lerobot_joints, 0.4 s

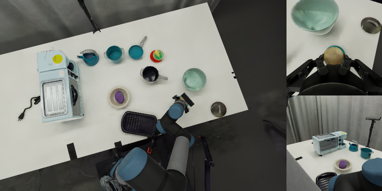R joints -239 -67 124 -174 -95 10, 394 -439 51, 15 -43 -89, -94 -34 1, 66. Camera 368 -140 1138, 15 -5 -99, -34 -94 0
{"j1.pos": -239.0, "j2.pos": -67.1, "j3.pos": 124.0, "j4.pos": -173.5, "j5.pos": -95.2, "j6.pos": 9.8, "grip.pos": 77}

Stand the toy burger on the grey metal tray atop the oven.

{"j1.pos": -233.7, "j2.pos": -80.1, "j3.pos": 126.7, "j4.pos": -163.3, "j5.pos": -95.6, "j6.pos": 10.6, "grip.pos": 30}
